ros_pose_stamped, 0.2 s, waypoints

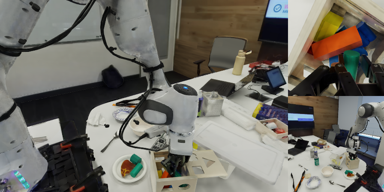R 470 -190 103, 0 0 -100, 100 8 0, 34. Camera 137 -514 651, 46 76 -45, 86 -51 0
pose: {position: {x: 0.4698, y: -0.1897, z: 0.1029}, orientation: {x: -0.677, y: -0.736, z: -0.001, w: 0.001}}
gripper: {position: 0.0342}

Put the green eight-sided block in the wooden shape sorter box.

pose: {position: {x: 0.4646, y: -0.1873, z: 0.1327}, orientation: {x: -0.677, y: -0.736, z: -0.001, w: 0.002}}
gripper: {position: 0.0339}
